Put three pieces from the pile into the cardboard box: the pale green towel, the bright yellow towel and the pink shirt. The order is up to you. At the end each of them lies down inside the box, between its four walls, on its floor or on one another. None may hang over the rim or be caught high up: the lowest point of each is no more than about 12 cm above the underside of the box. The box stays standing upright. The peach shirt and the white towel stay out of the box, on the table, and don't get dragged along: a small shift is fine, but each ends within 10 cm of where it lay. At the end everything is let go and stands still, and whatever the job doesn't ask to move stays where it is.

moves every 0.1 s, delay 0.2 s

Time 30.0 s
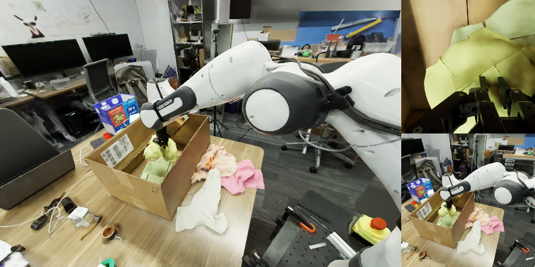C536 R448636402490599504458500409015e541533325

R494532507503501498490
R494517506503500498490
R495508505504500498490
R497503504503500498522
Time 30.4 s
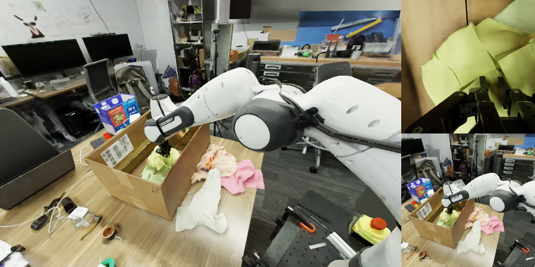C536 R447649403490599504457499410015e539543327

R498501503503500497522
R499500503503500497522
R500500502503500497513
R501501501503500497505
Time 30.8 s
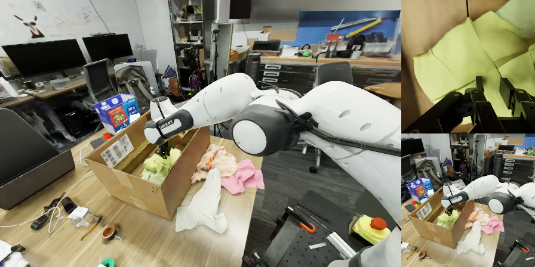C536 R446650404490599504457499410032e538545327

R502500501503500497500
R501500500502500497500
hold
hold
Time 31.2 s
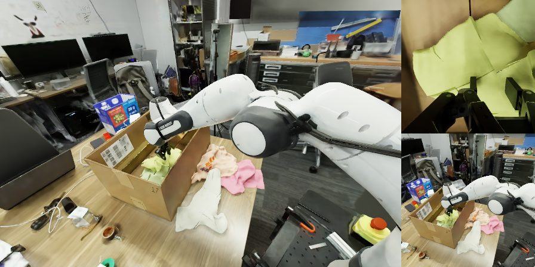C536 R446650404491599506458502409037e538546327

hold
hold
hold
hold
